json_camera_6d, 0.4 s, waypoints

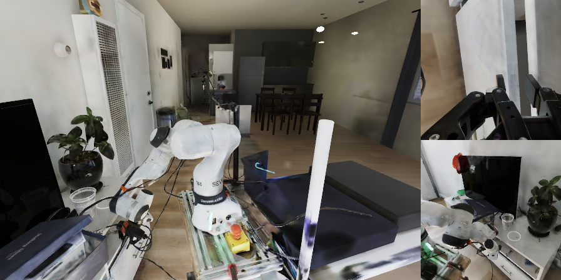R -478 593 1160, -41 90 12, -91 -41 1, 30. Camera 1247, 0 -95 -33
{"arm": {"position": [-0.478, 0.593, 1.160], "rotation": [-0.063, 0.104, -0.993, -0.911, -0.413, 0.014], "gripper": 0.030}}

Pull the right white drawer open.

{"arm": {"position": [-0.487, 0.611, 1.165], "rotation": [-0.054, 0.103, -0.993, -0.914, -0.406, 0.008], "gripper": 0.030}}
